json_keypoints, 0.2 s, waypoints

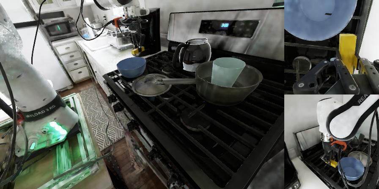R 519 172 133, 1 -1 -100, -12 99 -1, 28. Camera 157 -472 356, 36 70 -62, 83 -55 -13
{"arm": {"points": [518.2, 173.1, 252.8, 522.1, 148.7, 133.0, 516.3, 195.9, 132.7]}}

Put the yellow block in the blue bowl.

{"arm": {"points": [471.7, 139.0, 260.7, 472.1, 128.8, 140.7, 470.2, 149.0, 140.7]}}
